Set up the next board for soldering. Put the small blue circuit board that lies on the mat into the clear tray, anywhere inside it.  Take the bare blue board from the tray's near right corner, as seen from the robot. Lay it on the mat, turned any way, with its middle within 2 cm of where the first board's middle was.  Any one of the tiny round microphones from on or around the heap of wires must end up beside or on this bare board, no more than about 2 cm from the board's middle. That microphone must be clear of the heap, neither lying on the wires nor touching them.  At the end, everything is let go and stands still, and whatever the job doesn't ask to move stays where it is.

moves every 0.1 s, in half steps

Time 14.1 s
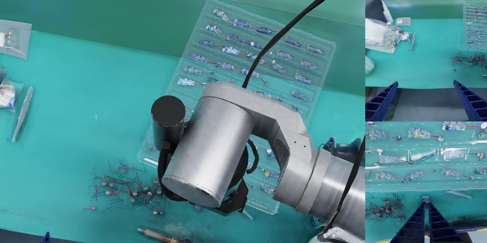C573 R504719285499600500593500462009e561638259 L438697274512561578599502484104e425631157

R500488498500484500500
R502482502500478498500
R502474504500470500500
R504470504500464500500
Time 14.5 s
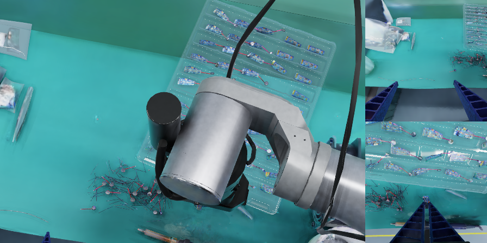C573 R504715285499600499598500480009e562636261 L438697274512561578599502484104e425631157

R513476509502464498500
R517482515502462500500
R523490521500462500500
R521496523500464500500
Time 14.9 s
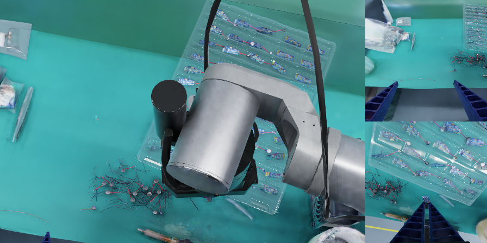C573 R507712287499600499600501509009e563632264 L438697274512561578599502484104e425631157

R523500523500464498500
R525500522500462498500
R525498522502462500500
R525498522502464500500
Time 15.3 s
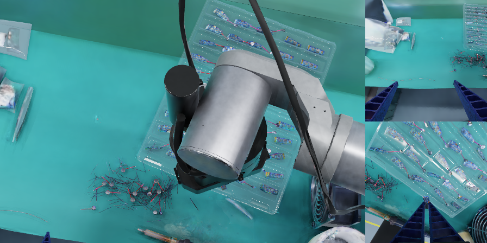C573 R512713292500600500593500537009e565629265 L438697274512561578599502484104e425631157

R523498523500464500500
R523500523500464500500
R525500522500464498500
R523500523500464498500
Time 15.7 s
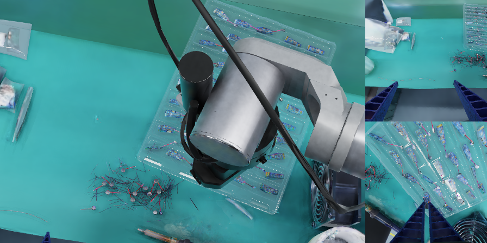C573 R516713296500600499578500562009e567626267 L438697274512561578599502484104e425631157

R524498525502464500500
R525498522500464500500
R525498520500462500500
R523498523502464500500
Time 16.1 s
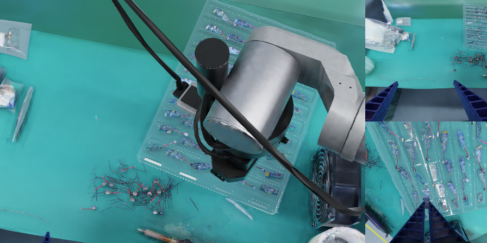C573 R521713300500600500558500582009e569624268 L438697274512561578599502484104e425631157

R523500521500466498500
R521502521500466500500
R517510517500480500500
R513516509500494498500
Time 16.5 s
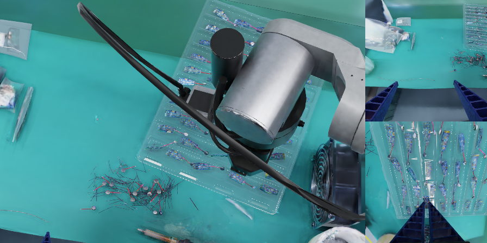C573 R525714304500600500541500591009e570622268 L438697274512561578599502484104e425631157

R504514504500496500500
R504514504
R506510502500498500500
R504512500
